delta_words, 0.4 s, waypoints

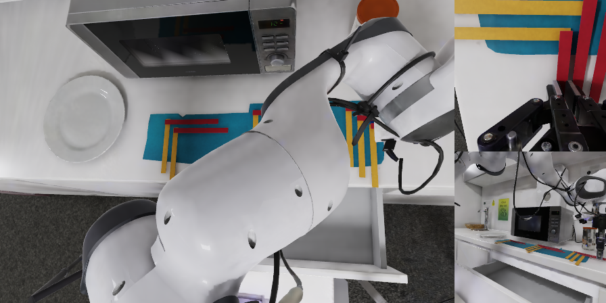R 244 694 199, 0 100 -1, 4 1 100, 11. Camera 714, -19 96 22, 98 20 0

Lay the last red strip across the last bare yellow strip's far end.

R left 2 up 1 near 1 tipaway 0 close 11
